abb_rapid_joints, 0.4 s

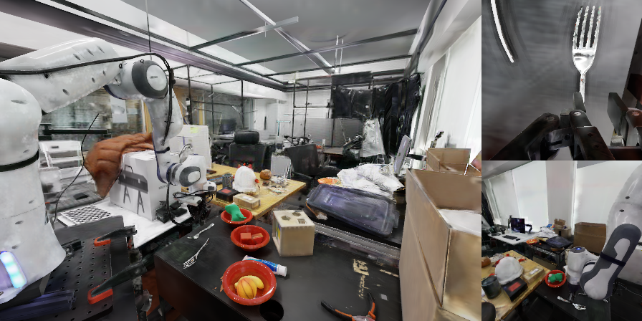R joints 28 57 -1 -108 3 166 -2, 512 270 60, -1 0 -100, -43 90 1, 28. Camera 179 -564 558, 56 80 -20, 82 -57 0
MoveAbsJ [28.4,57.2,-0.9,-107.7,2.8,165.6,-2.0], vmax, fine, tool0;
g_MoveTo 27.7;

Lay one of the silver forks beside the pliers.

MoveAbsJ [28.3,62.7,-1.2,-103.1,2.5,167.3,-2.4], vmax, fine, tool0;
g_MoveTo 28.4;
